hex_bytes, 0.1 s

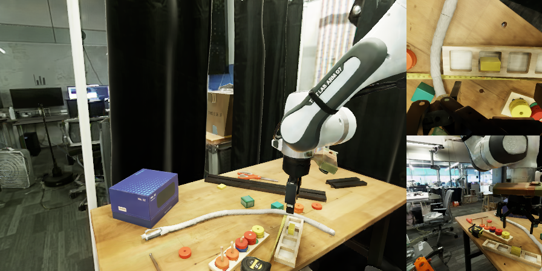R 260 387 621, -1 100 0, -48 0 -88, 83. Camera 486, -1 24 97, 100 3 0

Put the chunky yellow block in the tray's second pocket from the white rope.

7FF7F77FC800800800000
